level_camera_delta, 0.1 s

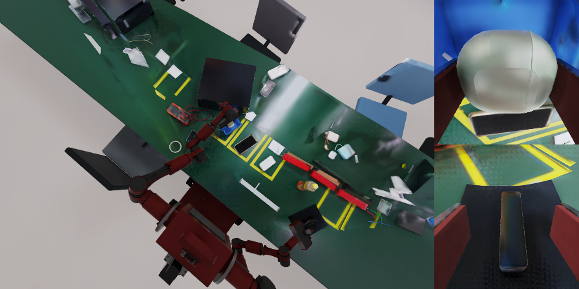R 617 1387 -282, 78 49 38, 43 0 -90, 56. L 97 1378 424, 20 98 -8, 83 -12 55, 56. Camera 1472, 0 98 19, 100 0 0

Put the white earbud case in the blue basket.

R500500500500500500499 L503504500500500500459
